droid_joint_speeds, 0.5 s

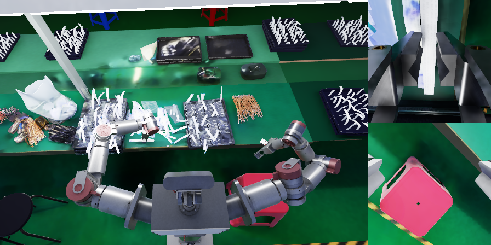R joints 135 -27 -87 -123 85 129 12, 317 -460 167, 31 3 -95, 63 -76 18, 82. L joints -1 74 19 -68 -89 81 25, 479 294 51, 9 25 -96, -99 8 -7, 13. Camera -189 8 1344, 52 0 -85, -4 -100 -2

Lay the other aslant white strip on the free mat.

[0.00, 0.00, 0.00, 0.00, 0.00, 0.00, 0.00, 0.01, -0.02, -0.07, 0.05, -0.11, -0.05, -0.01, -0.14, 0.91]
